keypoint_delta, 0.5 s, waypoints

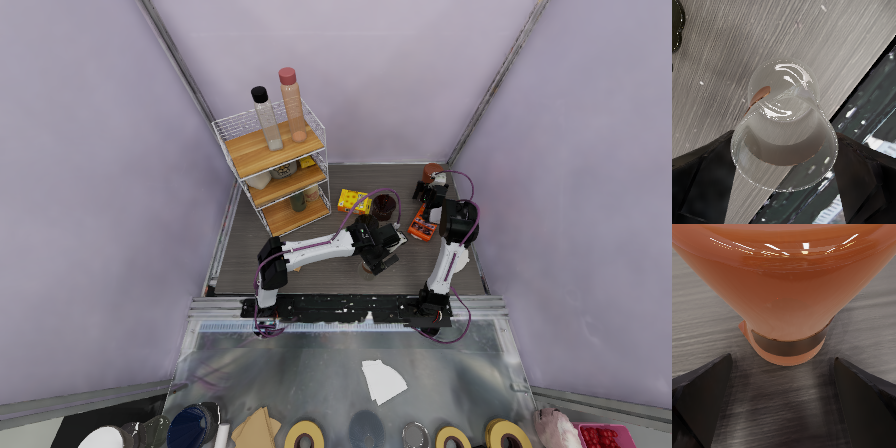R 425 928 703, 17 30 94, 98 1 -18, 86. L 116 815 299, 36 92 19, 49 -1 -87, 72. Camera 951, -2 87 49, 100 2 0

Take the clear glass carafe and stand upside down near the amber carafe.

R492389364459526473433603469 L540464558560425586580457492
